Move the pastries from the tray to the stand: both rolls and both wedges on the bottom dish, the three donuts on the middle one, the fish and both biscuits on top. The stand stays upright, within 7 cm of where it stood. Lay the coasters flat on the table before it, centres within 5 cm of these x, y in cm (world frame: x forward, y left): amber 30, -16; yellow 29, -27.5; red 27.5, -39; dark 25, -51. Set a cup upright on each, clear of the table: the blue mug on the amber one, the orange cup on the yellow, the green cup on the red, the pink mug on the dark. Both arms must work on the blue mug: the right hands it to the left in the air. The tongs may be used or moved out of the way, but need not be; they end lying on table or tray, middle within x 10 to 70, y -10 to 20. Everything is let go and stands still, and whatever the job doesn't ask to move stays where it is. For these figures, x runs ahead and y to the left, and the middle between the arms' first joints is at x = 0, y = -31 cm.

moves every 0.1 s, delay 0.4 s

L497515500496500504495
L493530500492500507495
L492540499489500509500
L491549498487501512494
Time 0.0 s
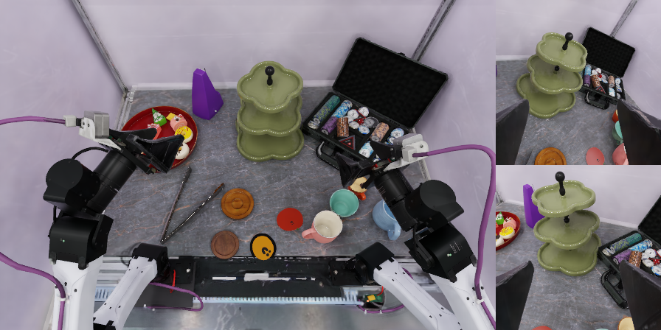C561 R553642340465495593593504536087 L452624340549491586578461451086

L494552496486503513494
L495550495487504513495
L493551495487503513494
L494552494486504513494
L493549495487503513500
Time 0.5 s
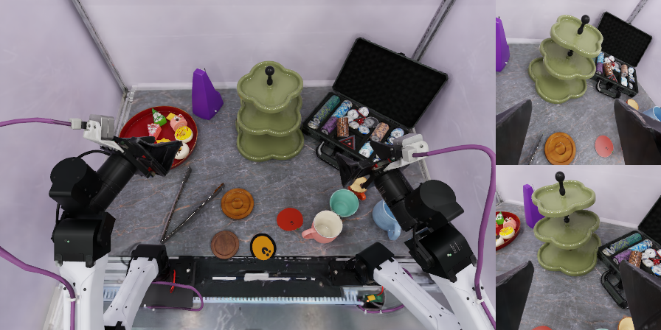C561 R553642340465495593593504536087 L448634341546503589583462458079

L493551495487503513494
L492552496486503513494
L490551497487502513500
L488551498487501513494
L486552500486500514494
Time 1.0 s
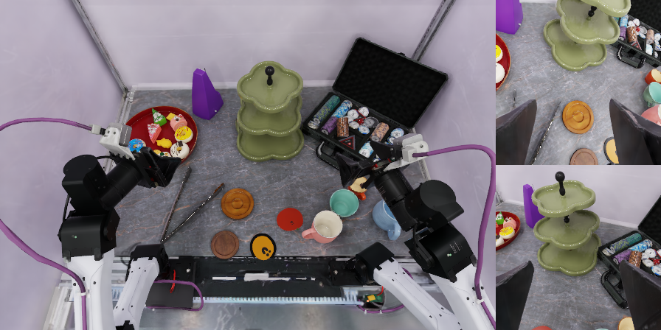C561 R553642340465495593593504536087 L445652340545526585588468464070

L486551500486500513500
L486551500486500514494
L486552499486500514494
L486549499487500514500
L486550499486500514494
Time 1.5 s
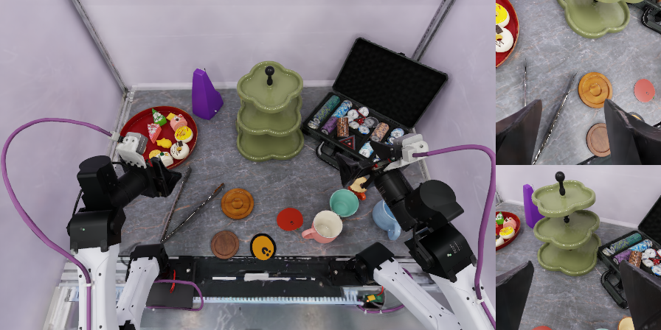C561 R553642340465495593593504536087 L442669339541545579591475467060

L486551499486501514494
L487549499486501513500
L487549498486501514494
L487546499488501514494
L488543500490501513500
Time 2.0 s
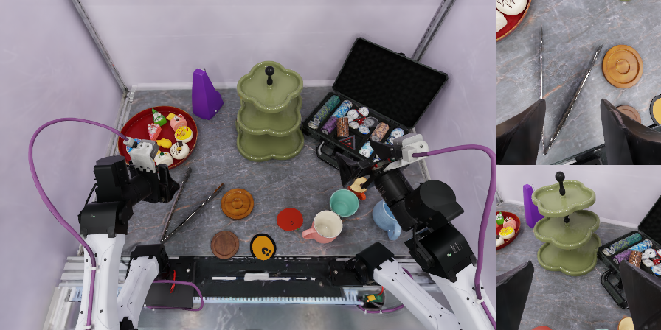C561 R553642340465495593593504536087 L437687340532563571595483472050

L489530502494501510500
L490523504496501509494
L492519505497501508494
L493520504497501507500
L495520503496502507500
